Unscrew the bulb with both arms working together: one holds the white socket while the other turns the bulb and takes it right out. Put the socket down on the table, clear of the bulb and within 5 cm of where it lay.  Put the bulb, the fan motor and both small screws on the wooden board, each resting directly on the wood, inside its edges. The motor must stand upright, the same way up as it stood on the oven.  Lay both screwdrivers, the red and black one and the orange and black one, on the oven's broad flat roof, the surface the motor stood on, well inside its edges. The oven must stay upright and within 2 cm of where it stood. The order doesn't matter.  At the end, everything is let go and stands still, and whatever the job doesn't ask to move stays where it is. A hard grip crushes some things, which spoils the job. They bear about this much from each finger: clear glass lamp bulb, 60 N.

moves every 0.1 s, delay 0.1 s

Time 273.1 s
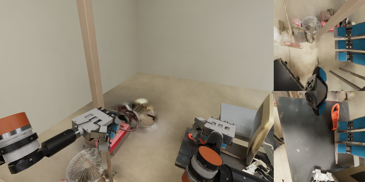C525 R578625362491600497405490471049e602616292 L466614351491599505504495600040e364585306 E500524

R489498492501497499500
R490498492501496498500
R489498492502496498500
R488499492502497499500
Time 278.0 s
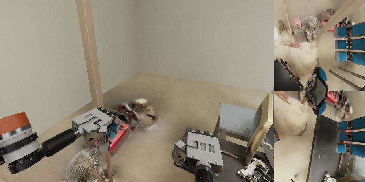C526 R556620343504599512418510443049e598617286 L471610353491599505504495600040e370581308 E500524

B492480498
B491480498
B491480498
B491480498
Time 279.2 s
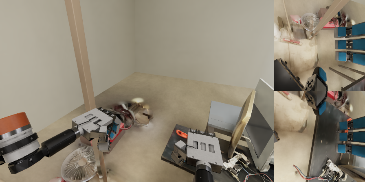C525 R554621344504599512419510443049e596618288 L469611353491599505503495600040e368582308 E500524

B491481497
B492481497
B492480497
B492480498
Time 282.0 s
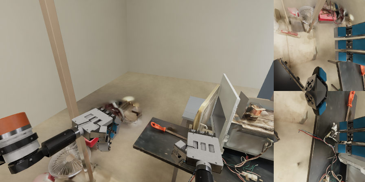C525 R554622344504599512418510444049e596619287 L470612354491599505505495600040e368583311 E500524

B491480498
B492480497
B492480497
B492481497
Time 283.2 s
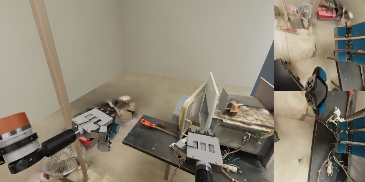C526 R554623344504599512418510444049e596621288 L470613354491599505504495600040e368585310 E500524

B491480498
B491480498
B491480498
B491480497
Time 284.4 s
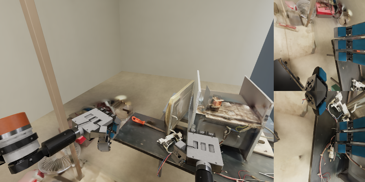C525 R556627342504599512418510443049e599624285 L472617351491599505504495600040e370588307 E500524

B492480497
B492480497
B492480497
B492480497
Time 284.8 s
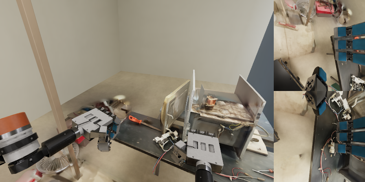C525 R555623342504599512418510443049e597620286 L471613352491599505504495600040e369584308 E500524

B491480498
B491480498
B491480497
B491480497
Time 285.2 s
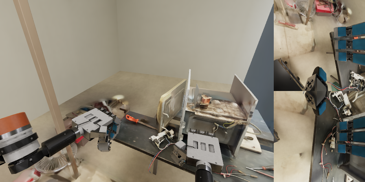C525 R557623346504599512419510443049e599620290 L473613356491599505503495600040e371584311 E500524

B492480497
B492480497
B492481498
B492481498
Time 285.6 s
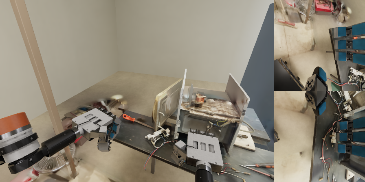C525 R555621344504599512418510444049e597619287 L470611354491599505504495600040e369583310 E500524

B491481497
B491480497
B491480497
B492480497
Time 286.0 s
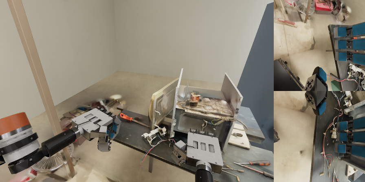C525 R552622346504599512418510443049e594619289 L467612355491599505504495600040e366583311 E500524

B492480498
B492480498
B492480498
B491480497
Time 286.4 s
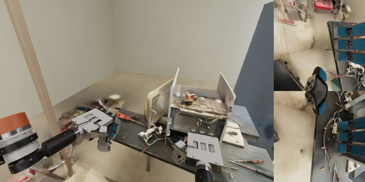C525 R552624345504599512418510443049e594621288 L468614355491599505504495600040e366585311 E500524

B491480497
B491480497
B491480497
B492480497
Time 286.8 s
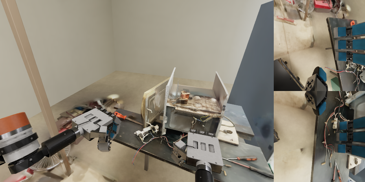C526 R555623345504599512418510443049e596620288 L470613355491599505504495600040e368584310 E500524

B492480498
B492481498
B492481498
B492481497
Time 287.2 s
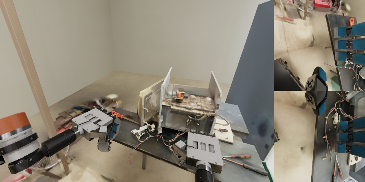C525 R554623345504599512418510443049e597620289 L470613355491599505504495600040e368584310 E500524

B492480497
B491480497
B491480497
B491480498
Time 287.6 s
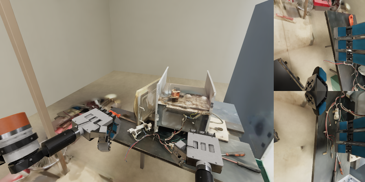C526 R549621344504599512418510443049e591618288 L464611354491599505504495600040e363582309 E500524

B491480498
B492480498
B492480498
B492480497
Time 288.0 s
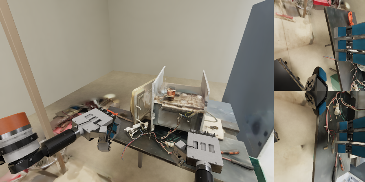C526 R555623345504599512418510443049e597620288 L470613354491599505504495600040e368584310 E500524

B492480497
B491480497
B491480497
B491481497
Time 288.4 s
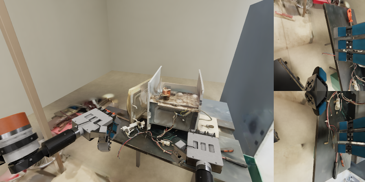C525 R554622345504599512419510443049e596619288 L469612354491599505503495600040e368583309 E500524

B492481497
B492481498
B492480498
B494485498
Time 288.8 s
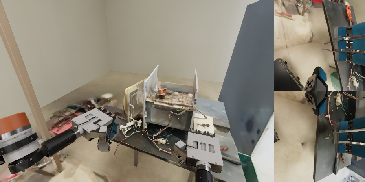C526 R554624345504599512418510443049e596621288 L469613354491599505504495600040e368585310 E500524

B496489499
B498493499
hold
hold
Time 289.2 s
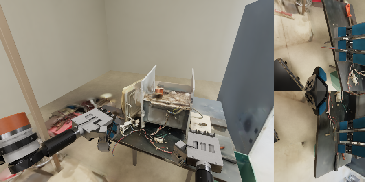C526 R556624345504599512419510443049e598621289 L471614354491599505503495600040e370585308 E500524

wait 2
R504501503
R508502506500498500500
R511502507499497501495
R513502507499498501495
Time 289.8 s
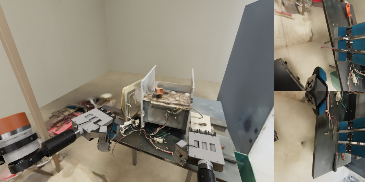C526 R558624346504599512420510441046e602622289 L471614354491599505503495600040e370585308 E500524

R513502506500498501500
R511502505500498501500
R511502506499497501500
R512502507499497501500
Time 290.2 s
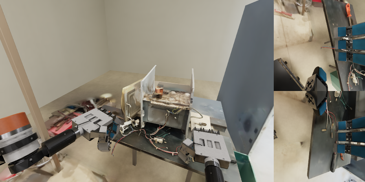C526 R562625349502599511422508438042e609623289 L471614354491599505503495600040e370585308 E500524

R513502507500498501500
R513502507500497501500
R513502507499497501500
R513502507499497501500e517507492
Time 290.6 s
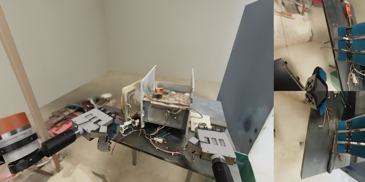C526 R568626352499599511425507434042e618624289 L471614354491599505503495600040e370585308 E500524

R507501504e507508491
R508502505500499500495
R510501508500498500495
R512501508499497501500
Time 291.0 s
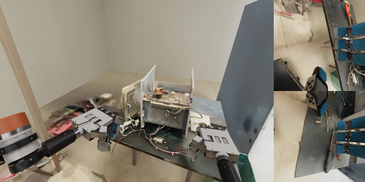C526 R571627355499599510427506432036e623626286 L471614354491599505503495600040e370585308 E500524

R512501508499497501500
R512502508500497501500e516505490
R512502508500497501500e515507488
R513503508499497500500
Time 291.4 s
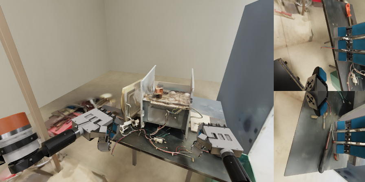C526 R576627358496599510431504428036e631626284 L471614354491599505503495600040e370585308 E500524

R509501506
R508500507500498501500
R509500509500497501500e513503491
R512501510500497500500e513503490
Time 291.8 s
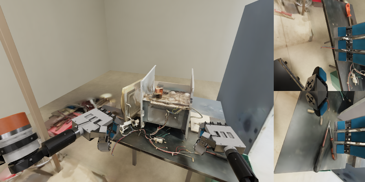C526 R580628361495600509434504425036e637626282 L471614354491599505503495600040e370585308 E500524

R511502510500496501500
R512501510500496500500
R512501509500497500500
R511500509500497501500e511500492
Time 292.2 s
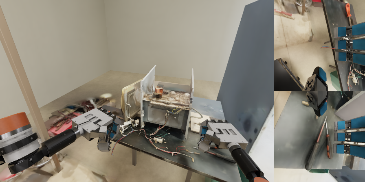C526 R584628365494599508439503421036e643626278 L471614354491599505503495600040e370585308 E500524

R510501511500497500500e509501493
R509501512500497500500
R509500512501496500500
R509500512501496500500
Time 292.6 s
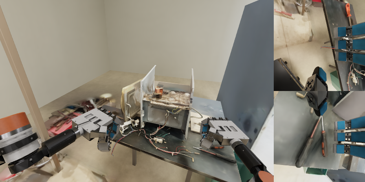C526 R588629370493599508443503418036e648625276 L471614354491599505503495600040e370585308 E500524

R509501511500497500500
R509501511500497500500
R508500511500497500500
R507500512500497500500
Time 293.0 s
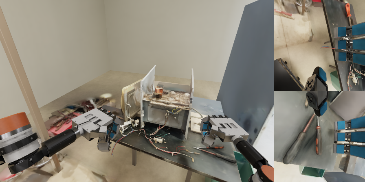C526 R591629375493599508448503415036e653622275 L471614354491599505503495600040e370585308 E500524

R506501514501496500500
R506501514501496500500e503498499
R506501513501496500500
R505500513500496500500
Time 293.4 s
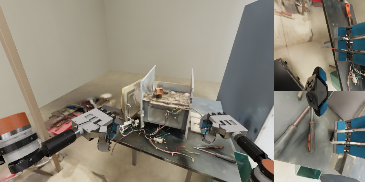C526 R593630380492599509454504411036e655621276 L471614354491599505503495600040e370585308 E500524

R506500512500497500500
R504500511501497500500
R503501507
R502500507500499500500
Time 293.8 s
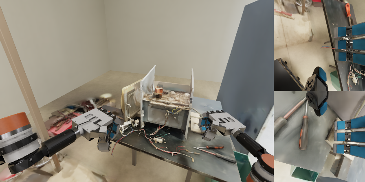C526 R595630385491599509458505409036e656619276 L471614354491599505503495600040e370585308 E500524

R501500509500498500500
R500500509501498500500
R500500507501498500500
R501501506
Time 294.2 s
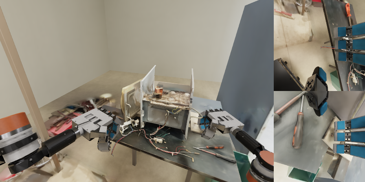C526 R595630388491599509461505408036e655619277 L471614354491599505503495600040e370585308 E500524

R501500506500499500500
R500500506500498500500
R500500505
R500500504501499500500
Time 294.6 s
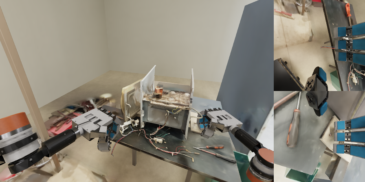C526 R595631391491599509463505407036e655619278 L471614354491599505503495600040e370585308 E500524

R500500504
R501501504
R500500503500499500500
R500499503
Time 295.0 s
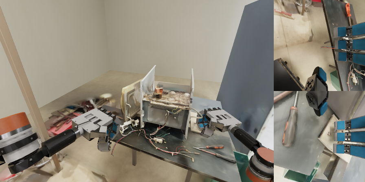C526 R595631392491599510464506407036e653620279 L471614354491599505503495600040e370585308 E500524

R500499503
R500500503500499500500
R500500503
R500500502
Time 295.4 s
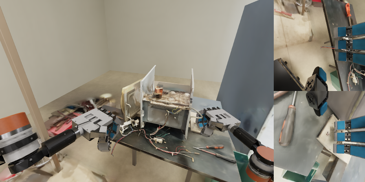C526 R595631393491599510465506406036e653619279 L471614354491599505503495600040e370585308 E500524

R500500502500499500500
R500500503
R501499503
R500499502501499500500
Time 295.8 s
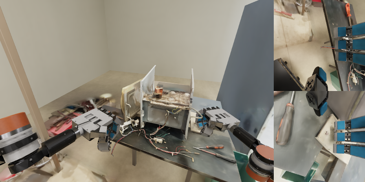C526 R595631394491599510466506406036e652620280 L471614354491599505503495600040e370585308 E500524

R500500502
R500501502
hold
hold
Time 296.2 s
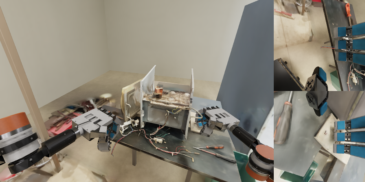C526 R595631395491599510467507406036e651621280 L471614354491599505503495600040e370585308 E500524

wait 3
R498502503
R495504506
R495504505
R496504503
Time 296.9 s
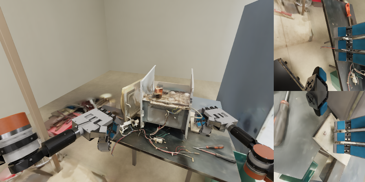C526 R594632397491599510467507406036e649621281 L471614354491599505503495600040e370585308 E500524

R498503499499500500510
R500501496499500500510
R501500495500500499509
R501501495500500499507
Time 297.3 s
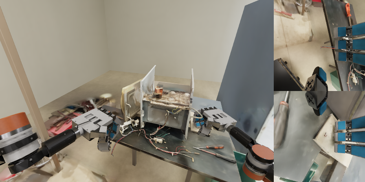C526 R594633396491599510467506406043e649621281 L471614354491599505503495600040e370585308 E500524

R501501494499500500511
R502500493498500500509
R502499493498500500511
R502499493498501500509
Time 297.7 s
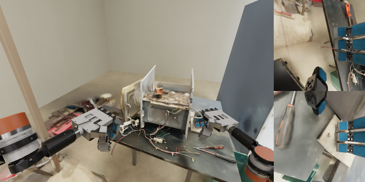C526 R594634393491599508467504406055e652620280 L471614354491599505503495600040e370585308 E500524

R502499492498501500516
R502499491498500500513
R502499493498500500507
R502499494498500500514
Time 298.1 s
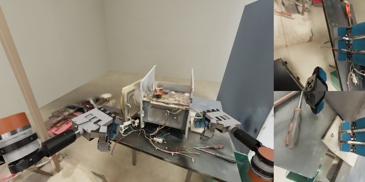C526 R595633390491599505466501406071e656617279 L471614354491599505503495600040e370585308 E500524

R502499493498500500513
R502499493498500500507
R502499496
R501499496500501500516
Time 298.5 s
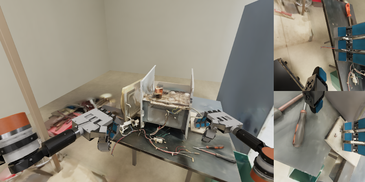C526 R595633387490600502466498406083e659615279 L471614354491599505503495600040e370585308 E500524

R501500495499501500515
R500500500500500500508
R500500500
R500501498
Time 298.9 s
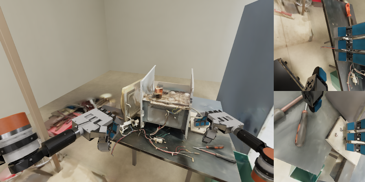C526 R596633386490600502465499406097e659614278 L471614354491599505503495600040e370585308 E500524

hold
hold
hold
R501494499499500500500
R502488497
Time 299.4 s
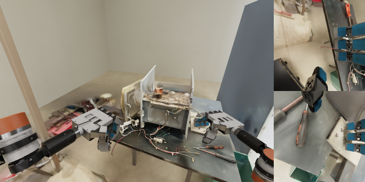C526 R596633386490600502465498406097e660614278 L471614354491599505503495600040e370585308 E500524

R503486497
R503486497
R502491498
R502491498500502500500
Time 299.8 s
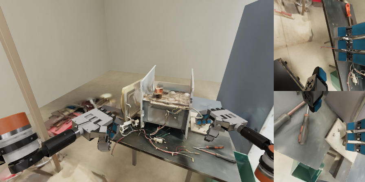C526 R597627385490600501465498406097e663610279 L471614354491599505503495600040e370585308 E500524

R503489497500504500500
R503487496501503500500
R504487495500503500500
R504487496500503499500
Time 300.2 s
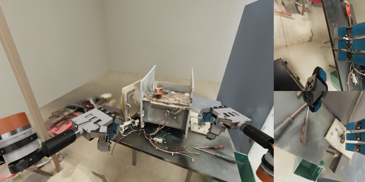C526 R598623383490600502461498408097e664608279 L471614354491599505503495600040e370585308 E500524

R503487496501503499500e497503501
R504487496500503500500e496505500
R501492496
R502490497500502500500
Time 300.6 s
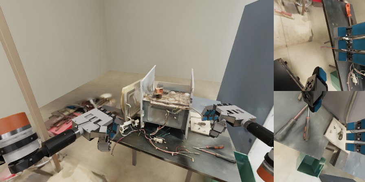C526 R600618381491600502457498410097e663608280 L471614354491599505503495600040e370585308 E500524

R503488496501504500500
R503487496501504500500e495504502
R504487496500503500500e494505503
R502487495500503501500
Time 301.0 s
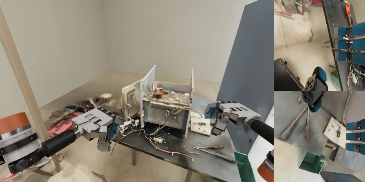C526 R602613380492600503452499412098e663608281 L471614354491599505503495600040e370585308 E500524

R503487495500504500500
R503487496500503499500
R503487496501503500500e491505504
R502493498e492508502
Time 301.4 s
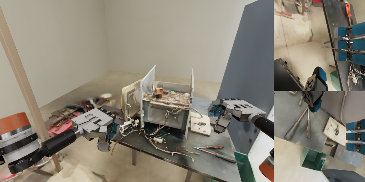C526 R603607378493600504448499415098e662607282 L471614354491599505503495600040e370585308 E500524

R498499499
hold
hold
Re509487501
Re517474501
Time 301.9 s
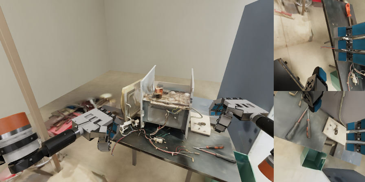C526 R603607377491600504447499415098e661608283 L471614354491599505503495600040e370585308 E500524

R502500501e518470501
R502500500e518467501
R504500500e519462501
R505501501e516461498
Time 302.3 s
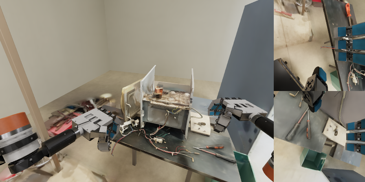C526 R602606377492600505447500415098e666598283 L471614354491599505503495600040e370585308 E500524

R505502500e512462496
R504502499e511461495
R504503500e509462496
R503505500e507465496 L500503499
